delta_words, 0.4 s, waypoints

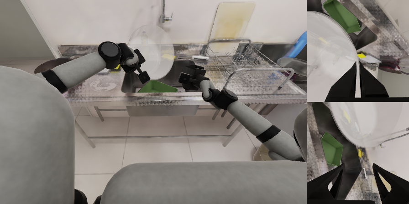R 161 367 555, -46 19 87, 27 -90 33, 73. L -105 328 553, -12 76 64, -81 30 -51, 6. Base. Camera 795, -1 72 69, 100 1 0

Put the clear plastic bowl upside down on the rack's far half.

R left 38 down 8 near 2 tipaway 7 ccw 11 tipright 19 open 1 L right 4 up 1 cw 1 tipleft 1 close 6 B500500500
